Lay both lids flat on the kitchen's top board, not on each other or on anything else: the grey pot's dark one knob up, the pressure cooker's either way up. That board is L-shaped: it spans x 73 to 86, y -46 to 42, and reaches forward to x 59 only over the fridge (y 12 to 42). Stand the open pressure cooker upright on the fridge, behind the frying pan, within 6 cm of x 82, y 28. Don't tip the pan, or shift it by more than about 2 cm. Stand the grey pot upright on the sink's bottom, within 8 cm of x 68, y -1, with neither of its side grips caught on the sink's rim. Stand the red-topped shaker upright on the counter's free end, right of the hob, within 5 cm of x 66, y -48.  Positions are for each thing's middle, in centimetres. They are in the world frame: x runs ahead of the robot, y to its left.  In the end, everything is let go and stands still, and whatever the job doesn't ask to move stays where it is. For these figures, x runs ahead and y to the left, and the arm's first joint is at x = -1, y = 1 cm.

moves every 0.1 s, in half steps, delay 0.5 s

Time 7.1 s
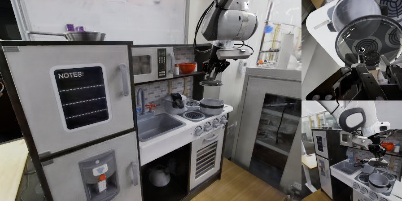C518 R576533443494591541401499488030e584430309

R452328495499496496490
R427348522501494496490
R409366543500494494490
R389404571500494494490
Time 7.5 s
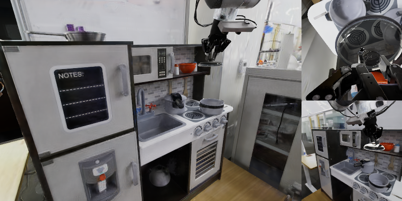C518 R572511438492591540401498484030e586424298

R379434593500494494490
R373468614499494492490
R371490625500496494490
R373504626500496494490
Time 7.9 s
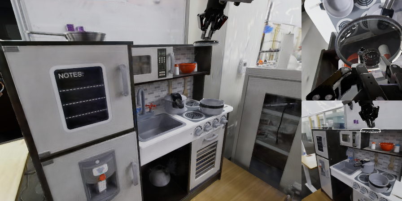C518 R562488436488591539403497477030e586422293

R375510624503498495490
R406520599
R436530574504502499490
R465530547
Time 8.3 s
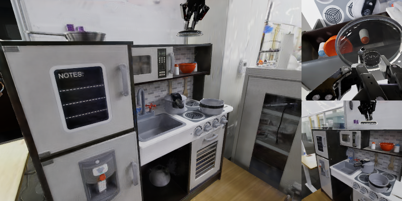C518 R544479444486591538405498470030e580427302

R484524527
R492510515502506499490
R495510510501506497490
R495510510501506497490
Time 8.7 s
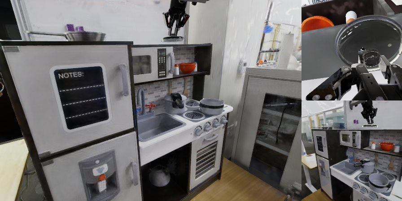C518 R527484458486592537406499466030e572440319

R495510510501506497490
R495510510501506497490
R495510510501506497490
R495510510501506497490
